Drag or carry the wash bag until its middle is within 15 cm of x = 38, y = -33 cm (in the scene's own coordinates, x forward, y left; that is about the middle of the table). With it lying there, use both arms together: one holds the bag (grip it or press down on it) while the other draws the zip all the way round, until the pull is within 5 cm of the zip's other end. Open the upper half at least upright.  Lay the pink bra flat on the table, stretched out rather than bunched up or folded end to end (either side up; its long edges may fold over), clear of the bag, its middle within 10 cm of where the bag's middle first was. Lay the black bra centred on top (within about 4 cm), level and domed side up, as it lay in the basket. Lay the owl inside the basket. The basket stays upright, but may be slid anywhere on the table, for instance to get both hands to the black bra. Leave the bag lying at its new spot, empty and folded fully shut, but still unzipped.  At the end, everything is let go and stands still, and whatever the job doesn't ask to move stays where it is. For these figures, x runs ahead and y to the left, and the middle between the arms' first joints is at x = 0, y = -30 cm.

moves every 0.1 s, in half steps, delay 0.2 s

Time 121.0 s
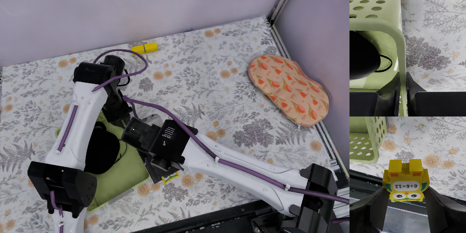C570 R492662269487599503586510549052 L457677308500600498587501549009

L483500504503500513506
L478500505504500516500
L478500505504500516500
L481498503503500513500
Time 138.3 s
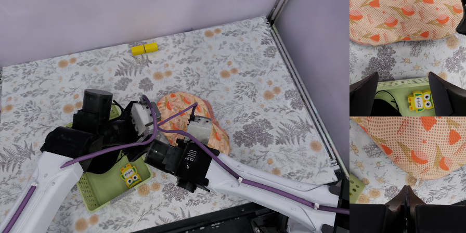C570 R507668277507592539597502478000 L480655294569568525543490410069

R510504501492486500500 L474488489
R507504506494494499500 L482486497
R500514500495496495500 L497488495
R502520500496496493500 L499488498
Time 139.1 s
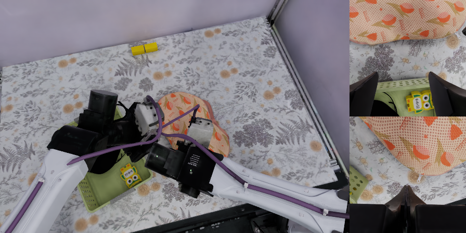C570 R507666275505591541597505478000 L480657294567570524543489411070

R513524489510512486525 L502494499500502498505
R518524486517518484500
R525526482521522481500
R532526481524524477500
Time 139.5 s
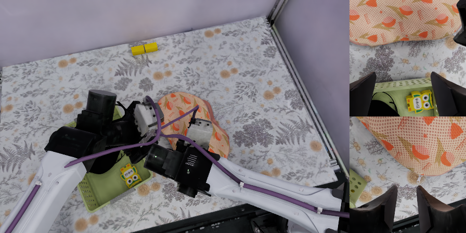C570 R507668275507591541597504476030 L481656293568569524542490410076

R536522487524526477500
R537518493524524477500
R536514497522520479500
R533510498521518481500
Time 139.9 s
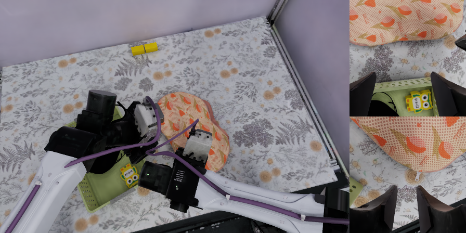C570 R507671271515587547595501468030 L481656293568569524542490410076

R529504501517512484500 L522510510500496498500
R524500504514508485500 L545520518502492499500
R521498505511504488500 L567530527502486499500
R519496507509502488500 L582544533502484499500
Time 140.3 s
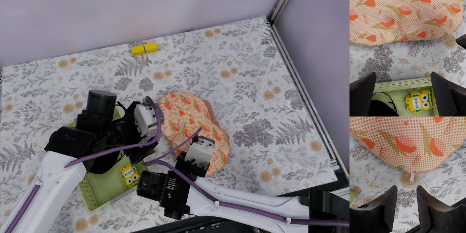C570 R509673270522584550592499461030 L481656293569569524542490410076

R517498504509502488500 L583560538500478502500
R517498504509502488500 L576570542498474501500
R514498503507500489500 L564564541499474504500
R508496502505500495500 L554554539500476502500
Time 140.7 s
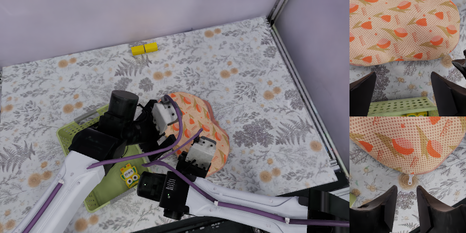C570 R510673270525583551591498459030 L494658296570566527544490411076

R501494502 L533538533501480502500
R498496501 L517526529503484503500
R496496501 L508516525503486503500
R496498501 L505514522503490503500
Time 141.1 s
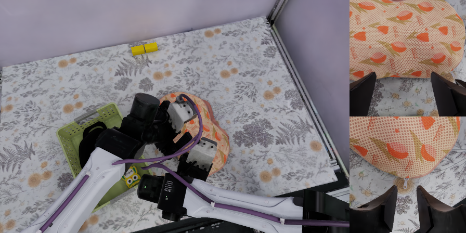C570 R512673271528580553591495459030 L501664298568567530550489414076

R496498499 L506514518503492503500
R496498499 L506514518503492503500
R496498499 L507514514503494503500
R496498499 L506510510
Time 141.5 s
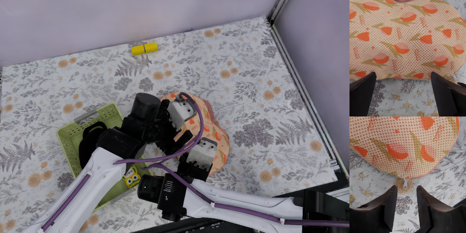C570 R512673271528580553591495459030 L501664299566567533552489415076

R496498499 L502504507
R496498499
R496498499
R496498499
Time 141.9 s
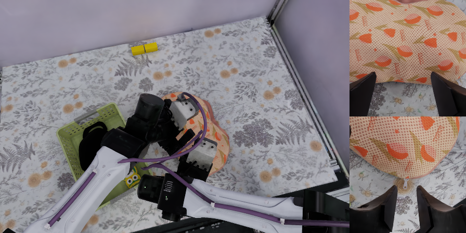C570 R512673271528580553591495459030 L502666301565568535554491416076

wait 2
R494516490 L516514502
R490536481503502505500 L532532506498500500500
R490548481503502505500 L544544507
R500560484 L547548508
R509564496 L535538507
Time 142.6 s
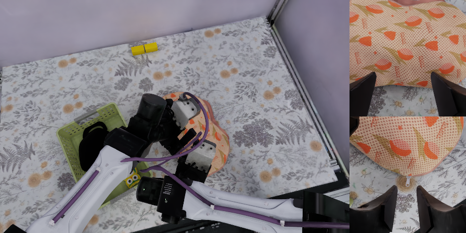C570 R510673269526580554592498460030 L504668301565568535554491416076

R513564505 L524526512
R514562510 L512520511
R515560512 L506522508
R516548510 L499528498498498501500
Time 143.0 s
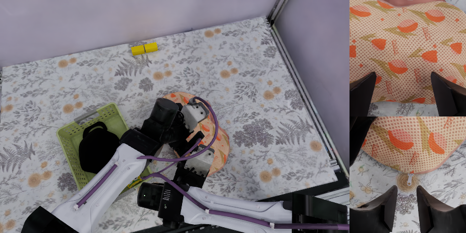C570 R510679268524580555591500460030 L509676302565569533554490416076

R516538508 L493538488493498504500
R518528509500502494500 L490538483490498506500
R521524507500502494500 L490532483492498506500
R523524508500502492500 L492526483493498504500
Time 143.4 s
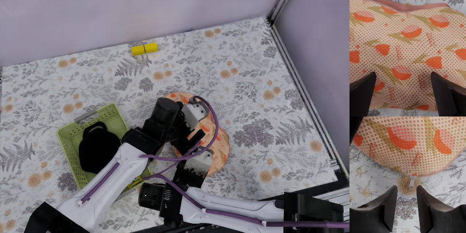C570 R509683268523580555591502460030 L510677303565567535554491417076

R523524508500502492500 L492524483493500504500
R519518507500502492500 L492524483493500504500
R513514505500502494500 L492524482493500504500
R508506502 L492524483493500504500
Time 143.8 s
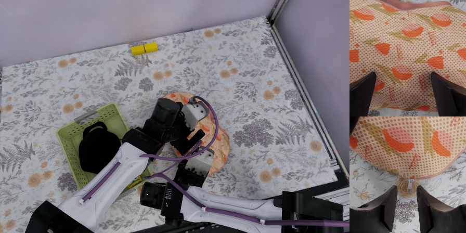C570 R510685269524580555591501459030 L510677303564568535555491417076

L493520486495500503500
L493518486495500503500
L493516486495500505500
L493516486495502505500
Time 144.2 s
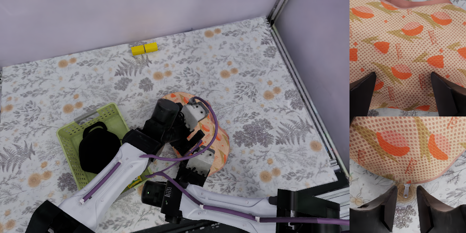C570 R511686269526580554591499458030 L510678303564568535555490417076

L491516485495502505500
L491516485495502505500
L493516486493500504500
L493516486493500504500
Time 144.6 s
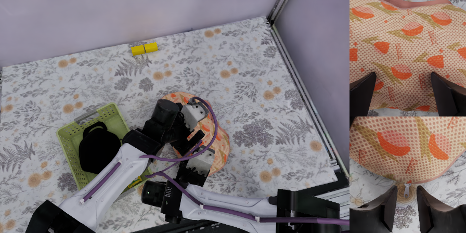C570 R511686269526580554591499458030 L510678303565567535555490417076

L491516485493500504500
L493516486495500505500
L493516486495502505500
L488526482490500508500
L483538477485498509500
R502496499500494500500 L480546474483498510500
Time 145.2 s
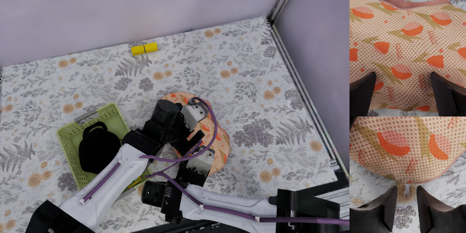C570 R512686269526580555591499458030 L510678303565567536555490417076

R504492499502490499500 L475552469480498513500
R509492496504480499500 L473556466480498513500
R505486497505472503500 L472562464478498515500
R502482499509458506500 L472562464478498515500
R499480498511446507500 L472560464478498515500
R500482500513434505500 L472560464478498515500
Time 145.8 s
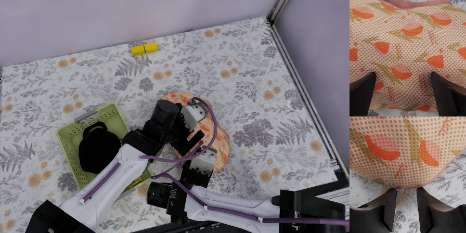C570 R516687269525578557593495465030 L510678303565567536555490417076

R500482502517428506500 L472562464478498515500
R497482505517426506500 L472560464478498515500
R492482508519426507500 L472562464478498515500
R487480509520428509500 L472560464478498515500
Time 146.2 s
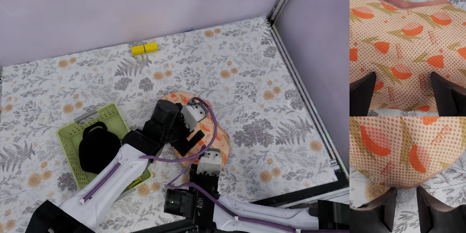C570 R521687268508576564600496492030 L510678303565567536555490417076

R489480512520428509500 L472560464478498515500
R496482516520434511500 L472562464478498515500
R502486515516436510500 L472560464478498515500
R504492516508440508500 L472562464478498515500
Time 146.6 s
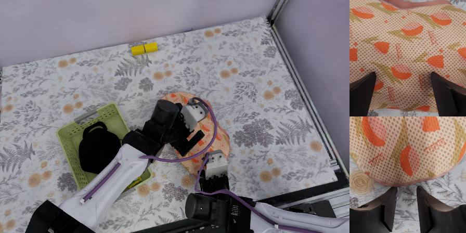C570 R526686269486571569597496524030 L510678303565567536555490417076

R505494512502438507500 L472562464478498515500
R498494508500434506500 L472562464478498515500
R495496503499430506500 L472562464478498515500
R489494501500428508500 L472560464478498515500
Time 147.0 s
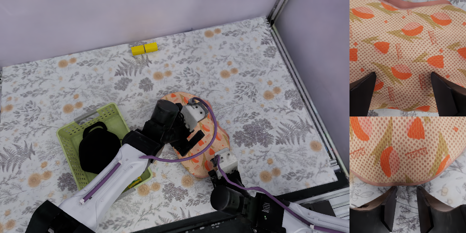C570 R533687272470568567589495544030 L510678303565567536555490417076

R484492500499428510500 L472560464478498515500
R480488499501428511500 L472560464478498515500
R475484500503426513500 L472560464478498515500
R473482501507426514500 L472560464478498515500
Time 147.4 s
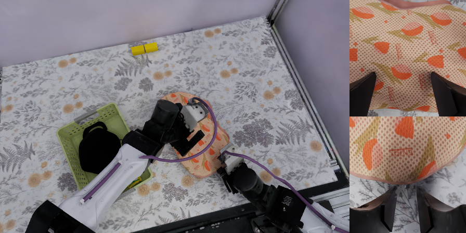C570 R538688274457570557577496563030 L510678303565567536555490417076

R474480506508426517500 L472560464477498517500
R475480508508428517500 L472560464478498515500
R476480512508430517500 L472560464478498515500
R474474520510432517500 L472560464478498515500
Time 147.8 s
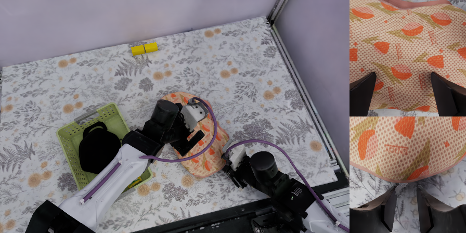C570 R541689276444571544561499579030 L510678303565567536555490417076

R475472525511436515500 L472562464477498517500
R478474529511442515500 L472562464477498517500
R500500500500500500500 L500500500500500500500
R500500500500500500500
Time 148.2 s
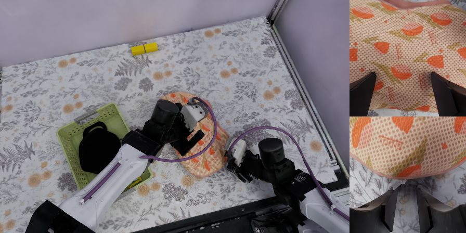C570 R543689278439571534548500588030 L510678303565567536556490417076

R497502479504508499500
R492502473 L499504498
R487498484497502505500 L499504498
R485498486497498505500 L499504498
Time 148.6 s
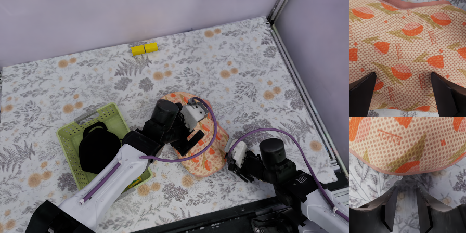C570 R544689278440572535546496588029 L510678303565567536556490417076

R487502486495496505500 L499504498
R487502486494496507500 L499504498
R487502486494496507500 L499504498
R480498481494502509509 L499504498
